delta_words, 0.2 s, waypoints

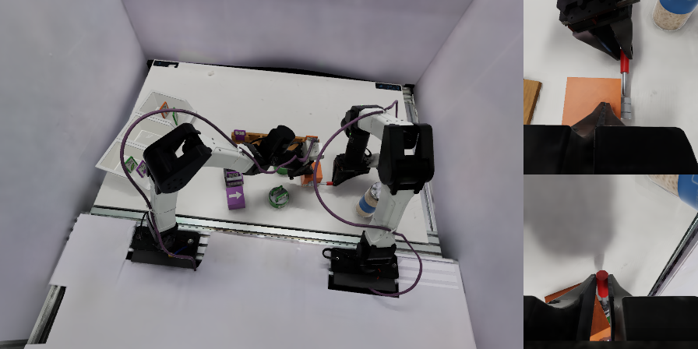R 275 847 424, 1 91 -42, 3 -42 -91, 11. L 180 803 441, 90 44 6, 6 1 -100, 0. Camera 891, 2 88 47, 100 -2 0

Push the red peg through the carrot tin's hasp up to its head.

R left 4 ccw 1 close 11 L left 16 down 24 near 8 tipnear 3 tipleft 5
